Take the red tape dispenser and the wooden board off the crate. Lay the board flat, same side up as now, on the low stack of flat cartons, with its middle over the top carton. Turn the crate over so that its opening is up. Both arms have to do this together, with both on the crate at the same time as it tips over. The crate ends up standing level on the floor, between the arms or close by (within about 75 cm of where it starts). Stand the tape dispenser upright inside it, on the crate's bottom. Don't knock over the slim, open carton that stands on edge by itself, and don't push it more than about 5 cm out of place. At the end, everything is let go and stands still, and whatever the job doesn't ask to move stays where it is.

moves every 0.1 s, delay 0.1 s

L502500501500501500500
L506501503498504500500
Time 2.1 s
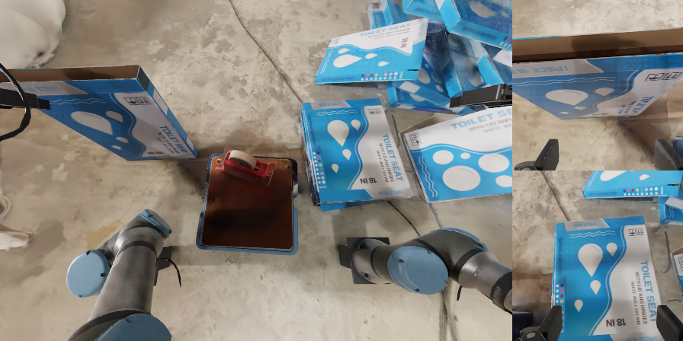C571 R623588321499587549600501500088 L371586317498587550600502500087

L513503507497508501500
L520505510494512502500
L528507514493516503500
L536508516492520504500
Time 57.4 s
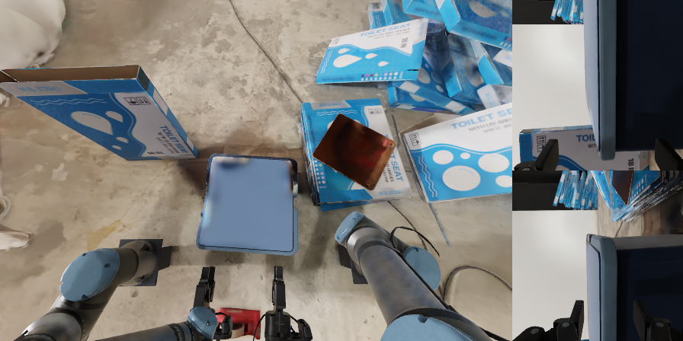C571 R518668223506514599499599486050 L463667226505514599499599486087

hold
hold
hold
R500500503 L500500504501500501488
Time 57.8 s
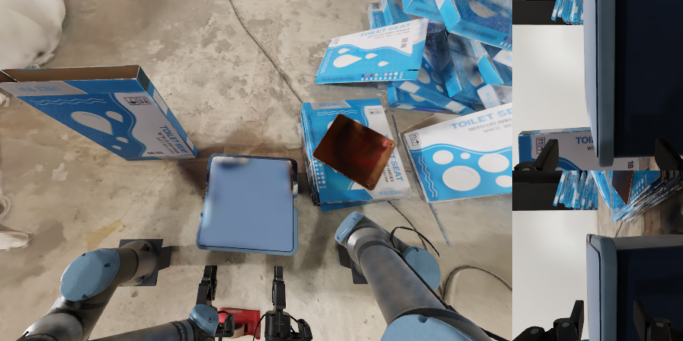C571 R518668223506514599499599486050 L463668226505514599500599486087

R500500507501500500500 L501500508502500501488
R500500510502500500500 L501500511502500500475
R501499511 L501500511502500500486
R501500511502500500500 L501500511502500500475
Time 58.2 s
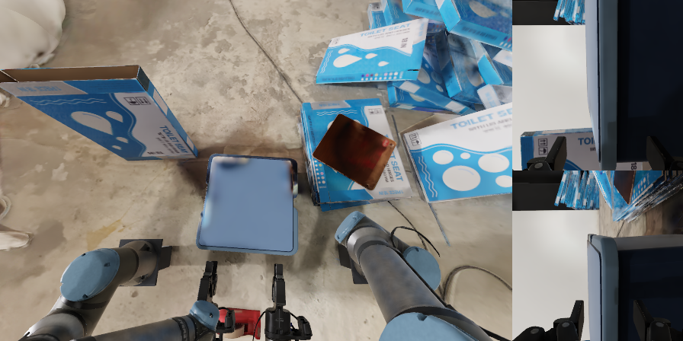C571 R518668225506512599499599488050 L463668229505512599499599488064

R501500511 L502500510502500500487
R500500511502500500500 L501501511501500500488
R501499511 L500501511
R500499511 L500500511501500500500
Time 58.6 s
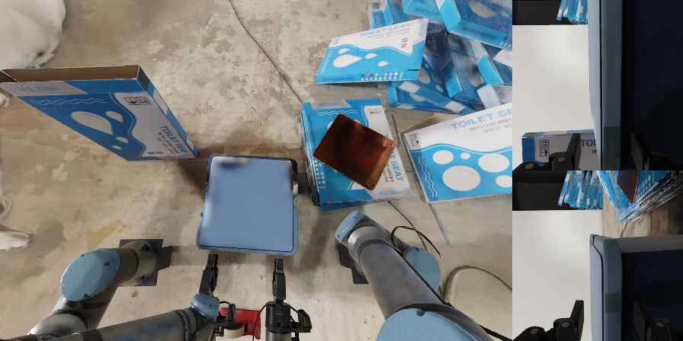C571 R519668229506510599499599490050 L463668233505511599499599489050

R500499511 L501500510
R500499511501500500500 L501500510
R500499511 L501501511501500501500
R500499509 L501500509
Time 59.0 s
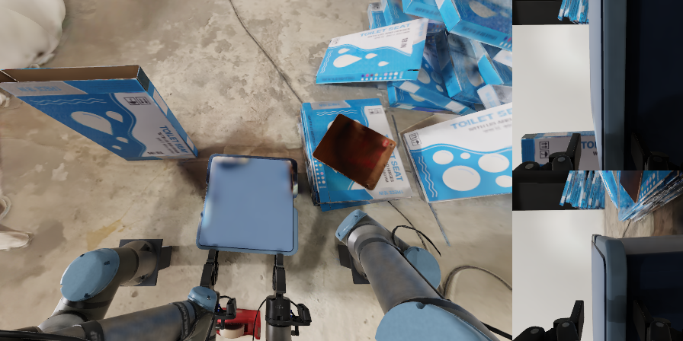C571 R519668233506509599499600491050 L464668237505510599499600490050

R500500507 L501500507
R500499506 L500500505
R500499506 L500500506
R500499505 L500500505
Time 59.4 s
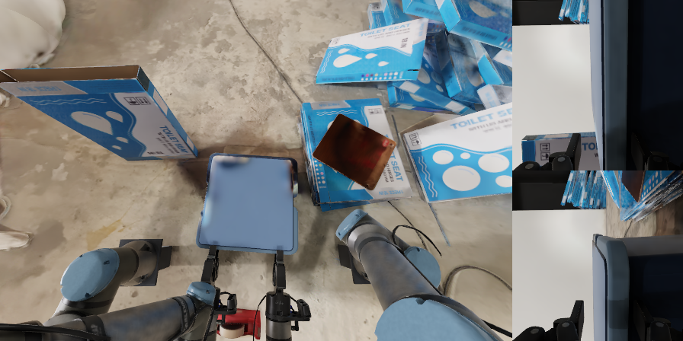C571 R519668235506509599500600491050 L464668239505509599499600491050

R500500504 L500500504
R500500502
hold
R500499501500500500460 L500500500500500500460
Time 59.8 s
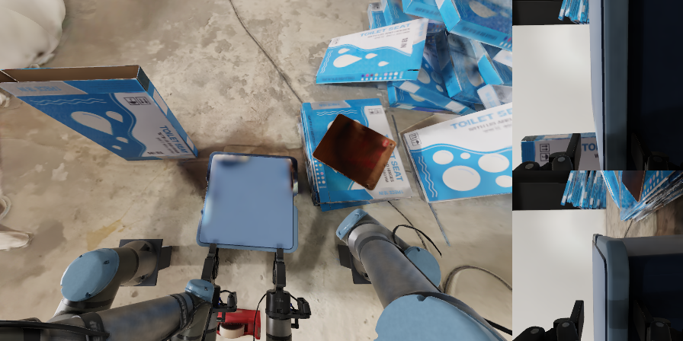C571 R519668236506509599500600491050 L464668240505509599499600491050

R500499501500500500460 L500500500500500500460
R500499501500500500460 L500500500500500500460
R500499500500500500468 L500500500500500500467
R500500500500500500481 L500500500500500500483
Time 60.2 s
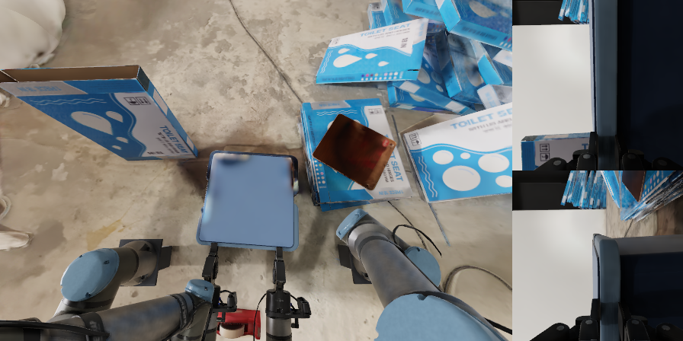C571 R519668236506509599500600491019 L464668240505509599499600491017

R500500500500500500481 L500500500500500500484
R500500500500500500481 L500500500500500500484
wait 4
R500496503499500500490 L500496504
R500492507498500500490 L500492507498500500490
R501488510497500500490 L501487510497500500490
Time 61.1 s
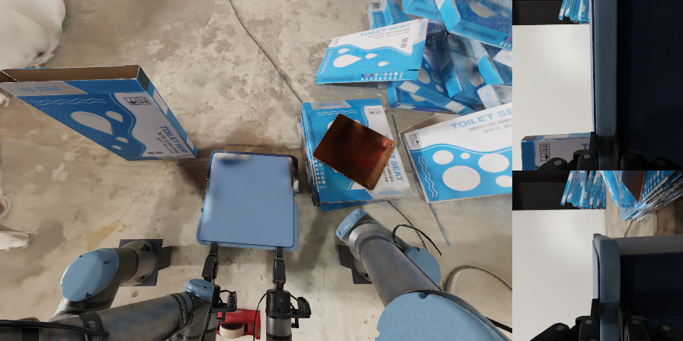C571 R519666237506510599499600490019 L464666241505510599499600490016

R501486511497500501490 L501486511496500500490
R501485512497500501490 L501485512497500500490
R501485512497500500490 L501485512497501500490
R501490508 L501490507
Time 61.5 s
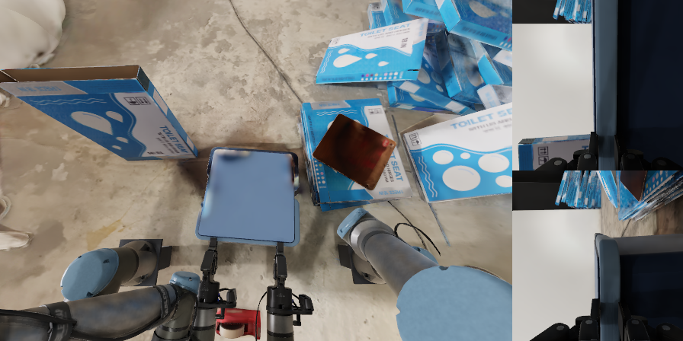C571 R519662241506513599499599487019 L464662245505514599499599486016

R501496503 L501495503
hold
hold
R501490506495500500490 L501490505495500500490
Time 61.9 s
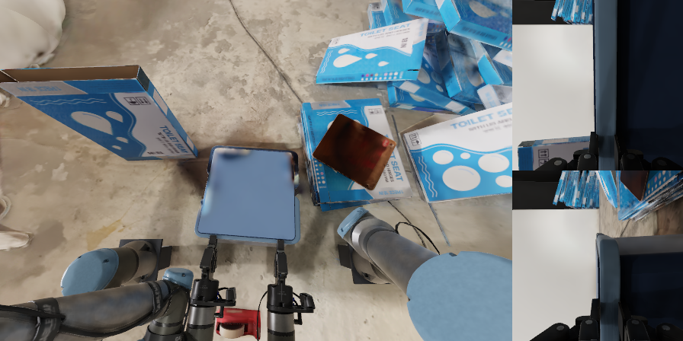C571 R519660242506515599499599485019 L464660246506515599499599485016

R501480511491500501490 L501480510491500501490
R501472515487500501490 L501472515488500501490
R501473515488500501490 L501473515488500501490
R501473515488500501490 L501473515488499501490
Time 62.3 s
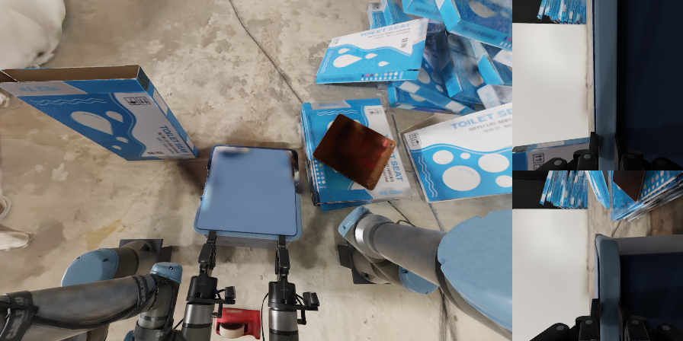C571 R520653246506526597498597474019 L465653250506526596498597474016

R501473515488500501490 L501473514487499501490
R501474515487501501490 L502474514487500501490
R501476516487500501490 L502476515487500501490
R501478516486500501490 L502478516487500501490
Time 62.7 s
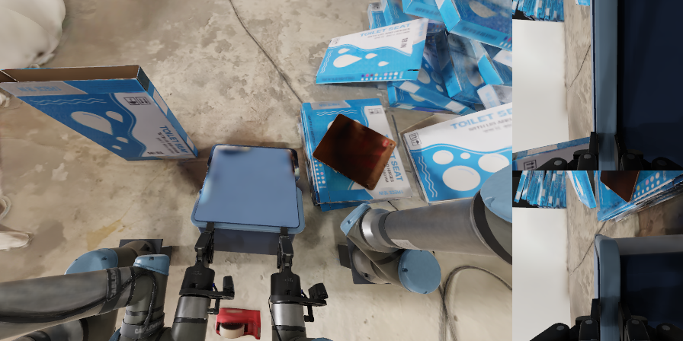C571 R520644252506541591497591459019 L465644255505541591497591459016

R501478515486500501490 L502478515486500501490
R501478515486500501490 L501478515486500500490
R501478515487500501490 L501478515486500500490
R501478516485500501490 L502478516485500501490
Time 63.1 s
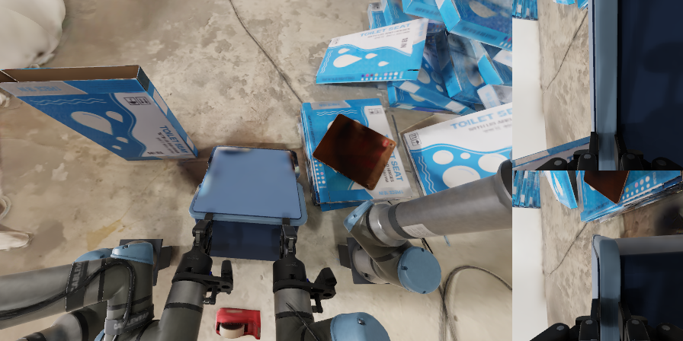C571 R520635258505558582497582442019 L465635261504558581497581442016

R501478516483500501490 L502478516484500501490
R501478516482500502483 L502478516483500501490
R501478516483500502483 L501478516483500501490
R501485516484501501483 L502485516484500501490
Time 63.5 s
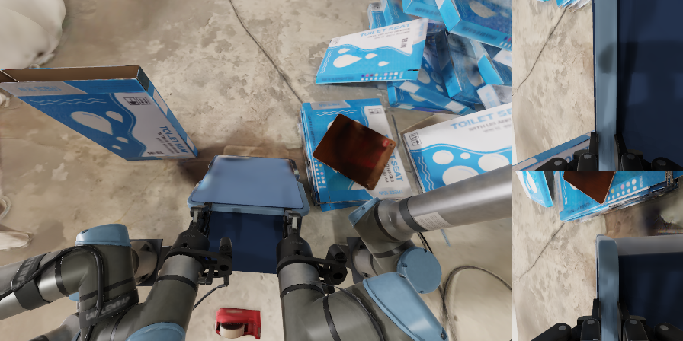C571 R521627264504574567495567426017 L466627267503574567496567426016

R501493516485500501490 L502493516485500501490
R501499516486500501490 L502499515486500500490
R501499516487500502490 L501498515486500500490
R501499516487500501490 L501498515487500501490
